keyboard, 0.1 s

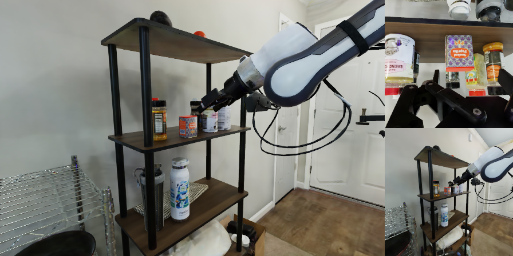R 48 42 644, -64 56 53, -65 -2 -76, 88. Camera 145, 0 16 99, 100 0 0

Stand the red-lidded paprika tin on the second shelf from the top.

> d2 r2 s2 x1
